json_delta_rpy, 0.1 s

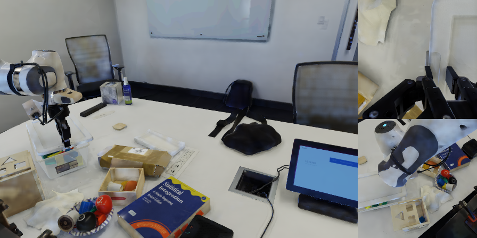R 530 230 157, -5 -1 -100, 43 90 -3, 26. Camera 38 -536 631, 79 43 -44, 46 -89 -3

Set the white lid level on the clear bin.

{"arm": {"position": {"x": -1.1, "y": 1.2, "z": -0.3}, "grip": 0.00}}
